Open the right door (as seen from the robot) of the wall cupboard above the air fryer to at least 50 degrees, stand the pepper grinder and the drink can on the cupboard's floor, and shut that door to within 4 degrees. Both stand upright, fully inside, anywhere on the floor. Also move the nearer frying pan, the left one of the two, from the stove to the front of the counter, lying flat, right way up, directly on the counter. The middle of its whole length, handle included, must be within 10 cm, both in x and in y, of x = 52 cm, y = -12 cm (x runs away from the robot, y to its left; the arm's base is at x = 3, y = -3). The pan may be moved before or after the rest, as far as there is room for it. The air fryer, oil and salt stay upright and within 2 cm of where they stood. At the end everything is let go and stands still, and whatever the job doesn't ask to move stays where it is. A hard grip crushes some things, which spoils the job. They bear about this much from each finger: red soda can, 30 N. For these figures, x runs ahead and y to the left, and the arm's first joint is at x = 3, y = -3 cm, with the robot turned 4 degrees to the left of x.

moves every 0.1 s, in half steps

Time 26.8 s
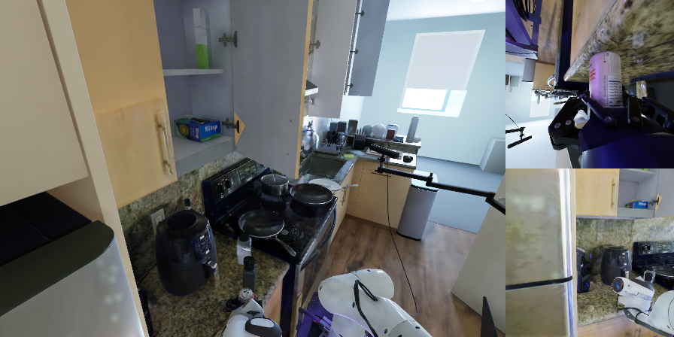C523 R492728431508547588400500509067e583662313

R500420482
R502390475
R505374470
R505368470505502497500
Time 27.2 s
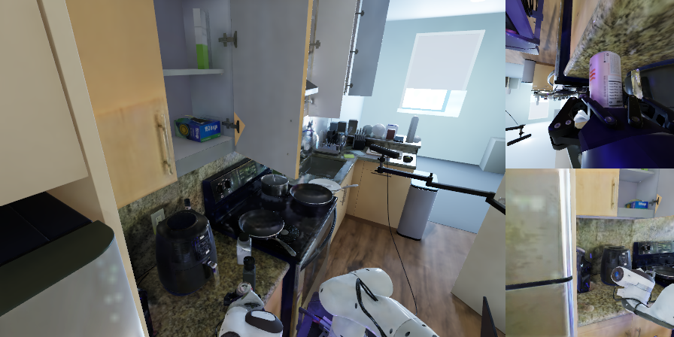C523 R491715428507549587400499508067e588659314

R507388478505504497500
R507408486507504496500
R505438495509504496500
R502458501509504496500
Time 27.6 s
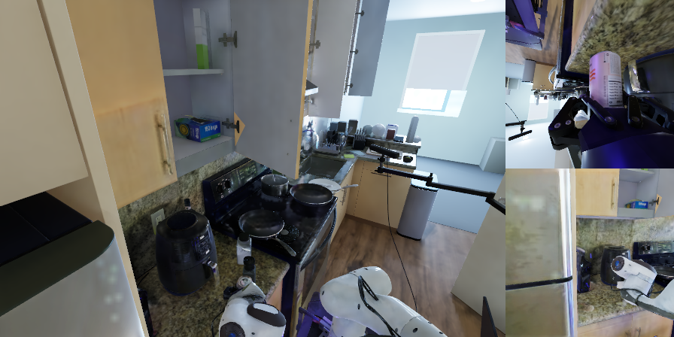C523 R491705425506551586400499508067e593656315

R503470503512504497500
R503474503512504497500
R503474503512504497500
R503474503512504497500
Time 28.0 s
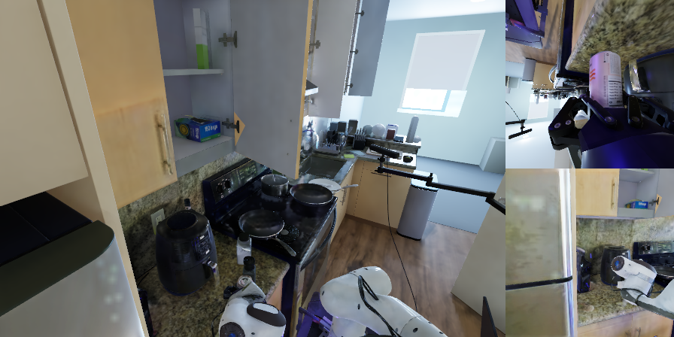C523 R492704425507550587400500508067e594656315

R500476502510504498500
R498480500506504501500
R496486501505504503500
R497494503
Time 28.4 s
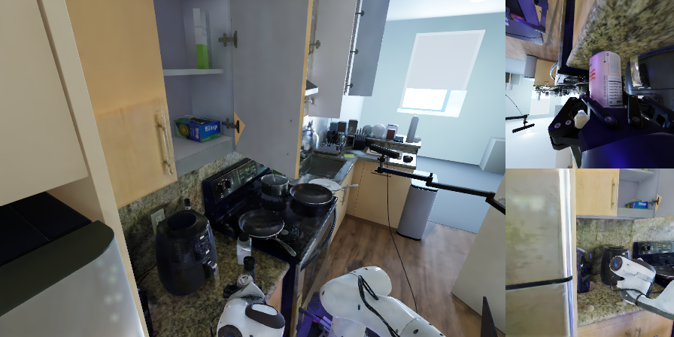C523 R492701425508547588400501509067e594658315

R499498502
R499502504
R499504502
R499504502
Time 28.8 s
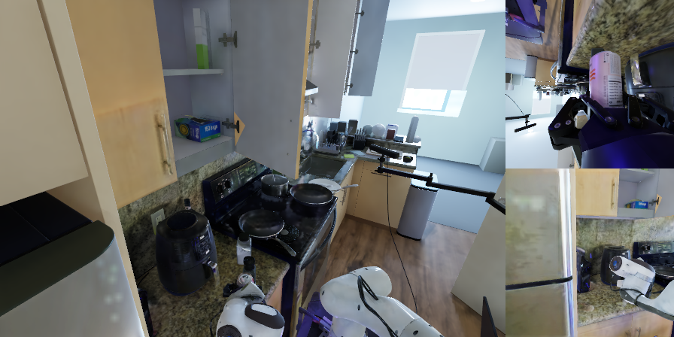C523 R492701425509546588400500510067e593658315

R498504500
R500504498
R500504498
R500506498
R500506498
R500506498
R500484510498490499500
R499464523498482500500
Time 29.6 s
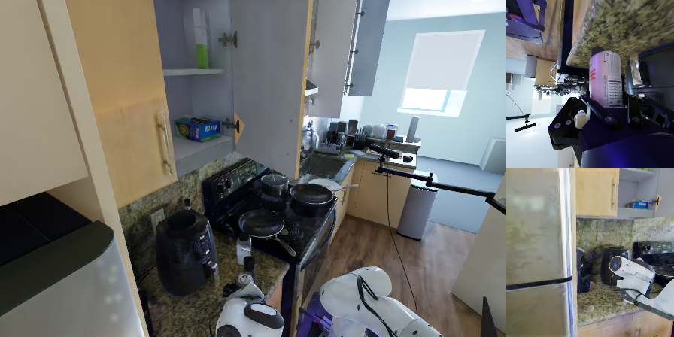C523 R491700426508546589400500509067e593658315

R498428546498468500500
R503400565498456499500
R509382576497446497500
R512380579497442497500
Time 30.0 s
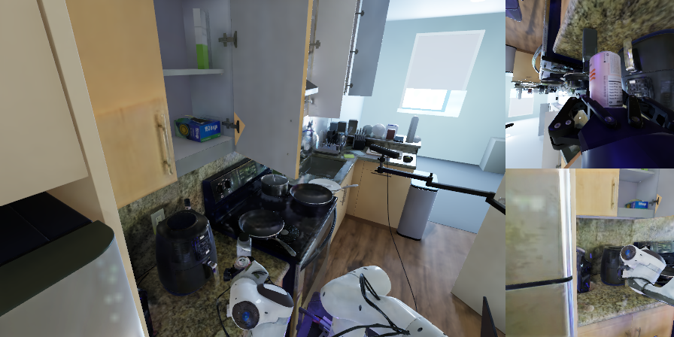C523 R489684434490544589401499490067e597654316

R510382578495444497500
R505388575495446495500
R494394571492448494500
R485398569490450494500
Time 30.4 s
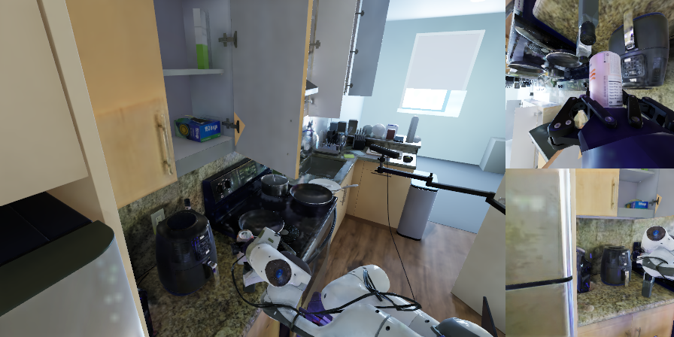C523 R490661446468542585406500465067e602645320

R475400567488454494500
R466400567488456494500
R455396562488460494500
R446390560489464496500
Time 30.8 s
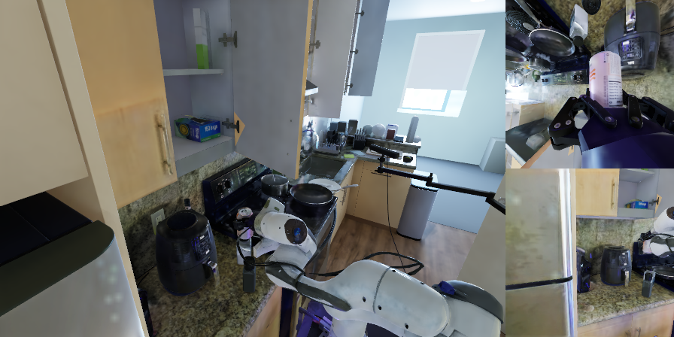C523 R488642455454543577415501448067e604628330

R440384559491468496500
R436380560493470497500
R432378559493474497500
R430378559493478496500
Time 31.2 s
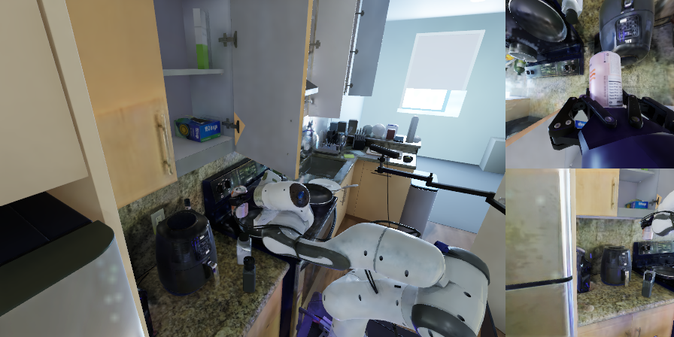C523 R482621462444543571422500438067e603615342

R427378558493482496500
R425376556493486496500
R422376555493490496500
R421374557495492495500
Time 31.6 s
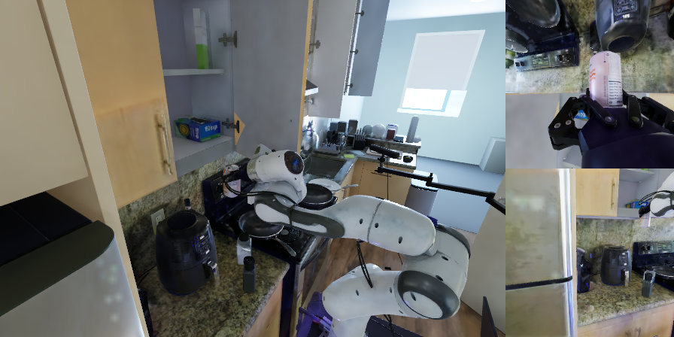C523 R474601467440544567425499434067e599606353

R422372561495496495500
R421372566497496495500
R419370568497498495500
R415372567497498495500
